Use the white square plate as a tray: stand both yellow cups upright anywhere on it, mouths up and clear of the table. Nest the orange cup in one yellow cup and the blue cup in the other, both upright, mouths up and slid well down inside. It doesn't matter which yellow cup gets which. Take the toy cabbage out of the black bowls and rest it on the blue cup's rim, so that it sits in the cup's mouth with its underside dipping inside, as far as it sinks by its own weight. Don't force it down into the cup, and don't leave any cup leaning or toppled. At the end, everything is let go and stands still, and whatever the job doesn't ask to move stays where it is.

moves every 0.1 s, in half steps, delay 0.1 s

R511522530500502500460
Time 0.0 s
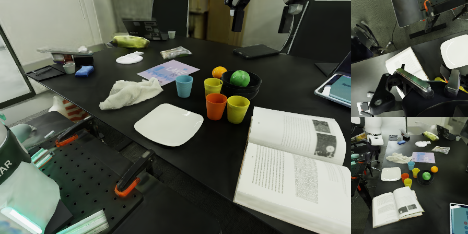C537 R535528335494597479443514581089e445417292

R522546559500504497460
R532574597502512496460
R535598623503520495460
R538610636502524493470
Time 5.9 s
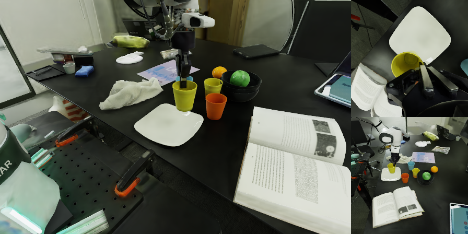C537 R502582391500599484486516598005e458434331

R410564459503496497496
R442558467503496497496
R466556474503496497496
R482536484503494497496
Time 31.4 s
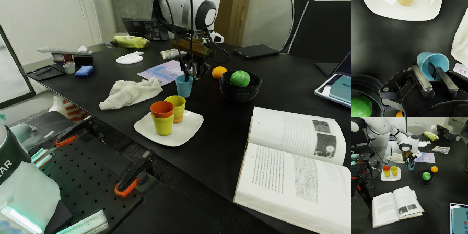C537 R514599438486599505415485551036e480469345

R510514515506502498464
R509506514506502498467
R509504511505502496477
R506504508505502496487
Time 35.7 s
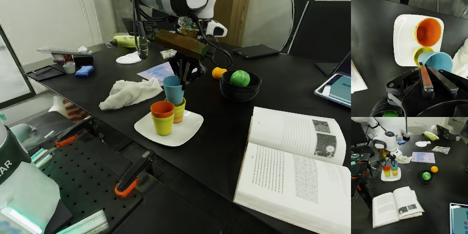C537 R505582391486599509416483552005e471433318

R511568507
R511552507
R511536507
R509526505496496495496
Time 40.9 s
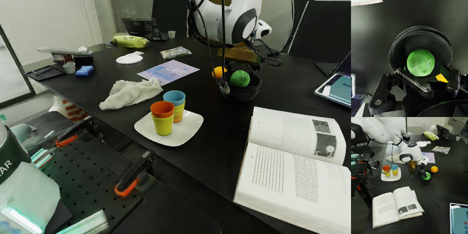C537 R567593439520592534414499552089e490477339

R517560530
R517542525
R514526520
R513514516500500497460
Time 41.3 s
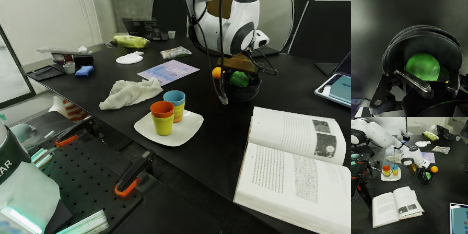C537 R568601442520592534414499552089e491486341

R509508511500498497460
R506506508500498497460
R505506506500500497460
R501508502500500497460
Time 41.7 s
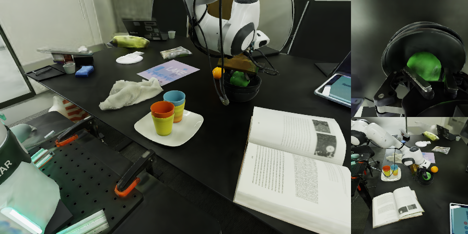C537 R569601443520592534414499552066e491488342

R497508500502500499460
R493484495500500500460
R490458490500500500460
R470428478497500503490
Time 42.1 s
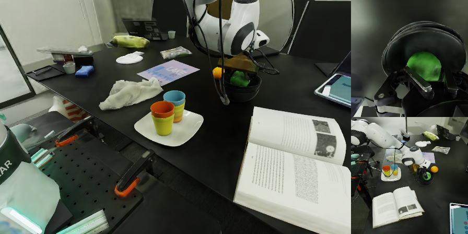C537 R570601443521592534414500551066e490487342

R450402463494500505490
R414396438491500508490
R384402417486500509490
R359424396483500511490
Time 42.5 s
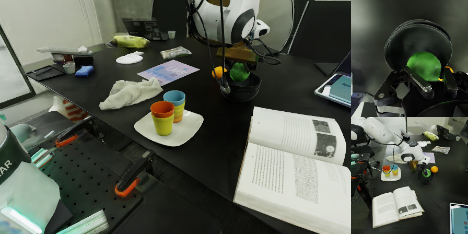C537 R566590442520592534414500551066e489477341

R345440381482500509490
R340454372483502508490
R340462369485502507490
R342464371487502506490
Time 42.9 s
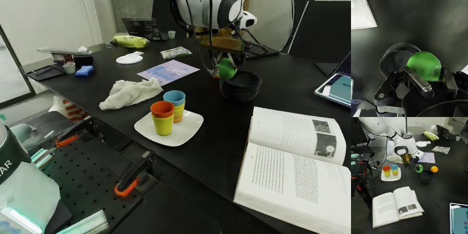C537 R547584431515596526414500551066e482458337

R344462374489500506490
R345460378491500505490
R346458380491500505490
R353458385490500503490
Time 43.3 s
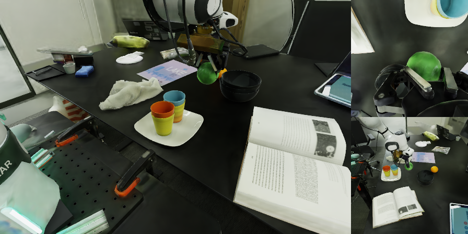C537 R527582416510598518414499551066e473444332

R357460390491500502490
R375466403494500502490
R390474414496500501490
R417490433
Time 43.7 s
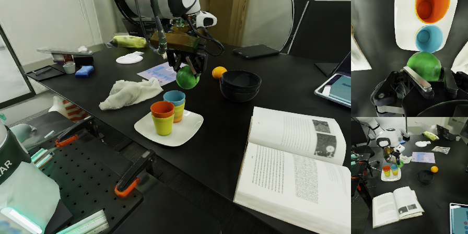C537 R507580403507599512414500551066e464434326

R440502448
R462502466
R479496481
R490488490
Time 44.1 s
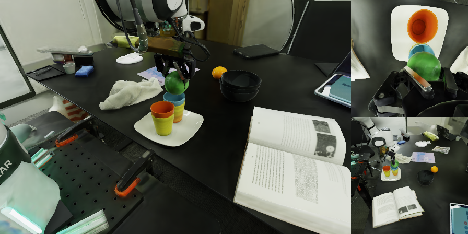C537 R499582396506599510414500551066e460431324

R493484495
R492484496
R492484496
R491484495
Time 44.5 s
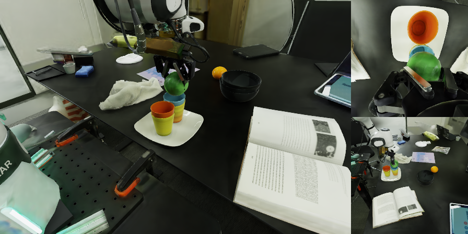C537 R499582396506599510414500551066e460431324

R493488495
R496492495
R499496498
hold
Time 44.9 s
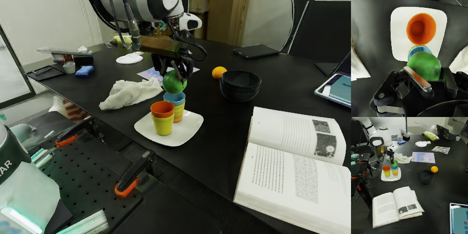C537 R498580395507599512414500551066e458429323

hold
R503504503
R503504503
R503504503
R501504504
R501504504
R501504504
R501504504
R505524509
R508544517
R507558515
R506564513
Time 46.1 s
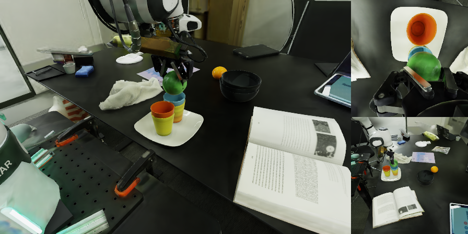C537 R498582395508599512414500551066e459430324

R503556510
R503542507
R503528507
R505518506
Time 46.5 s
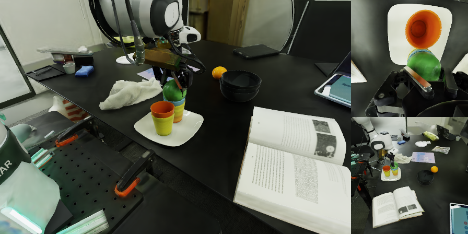C537 R498589395507599512414500551066e462434329

R505510506
R504506505
R503504503500500500523
R501504502500500500523
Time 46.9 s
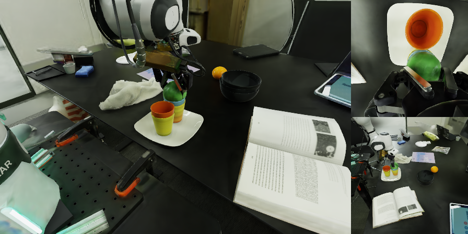C537 R498590396507599512414500551066e462435330

R500502500500500500523
R499502496500500500516
R497476493500500500507
R494452489
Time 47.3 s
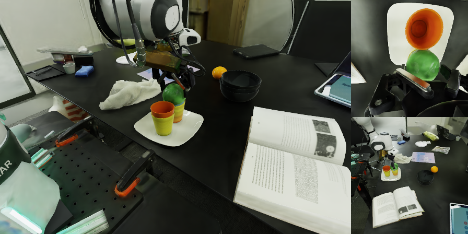C537 R498590396507599512414500551089e462435329

R494416489
R491388486
R491382482
R490386478
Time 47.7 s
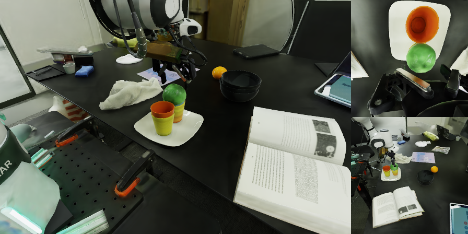C537 R499582398509599513414501551089e459431325

R488412476
R488436479497500505500
R487464477497498505500
R488480479497498505500
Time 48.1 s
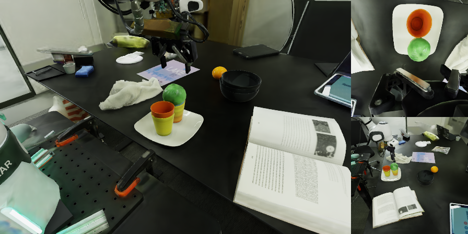C537 R499569398510599513415501552089e454425318

R488490479497498505500
R488494479497498505500
R489494480497498505500
R488492482497498505500
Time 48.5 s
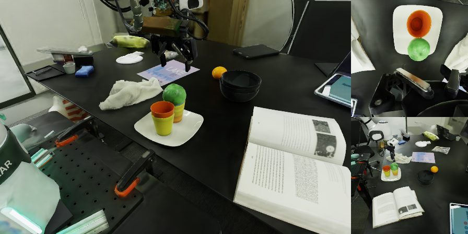C537 R499569398509599512415501552089e454425317

R490492485
R494490489
R497494493
R497496497
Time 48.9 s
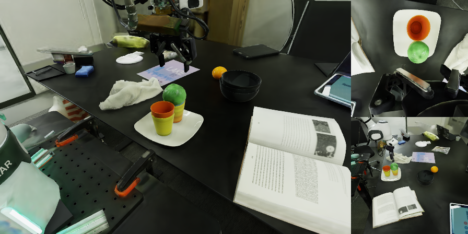C537 R498568396507599511414500552089e453424315

hold
hold
R501502502
R503502503
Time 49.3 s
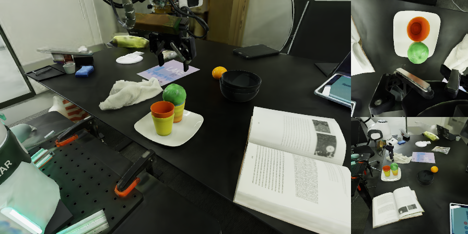C537 R497567395507599511414500552089e452423314

R503502503
R503502503
R503502503
R503502503
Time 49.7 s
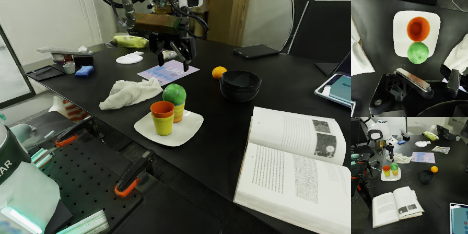C537 R497567395507599511414500552089e452423314

R503502503
R503502503
R503502503
R503502503
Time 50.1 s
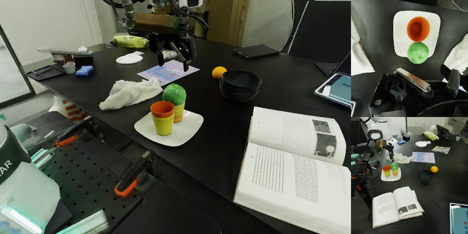C537 R497567395507599511414500552089e452423314

R503502503
R503502503
R503502503
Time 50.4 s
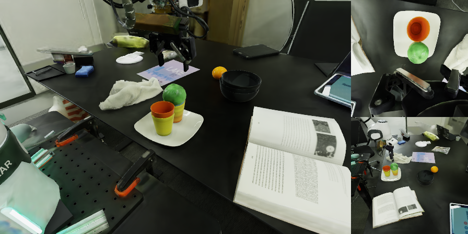C537 R497567395507599511414500552089e452423314

R503502503
R501502502
R501504502
done
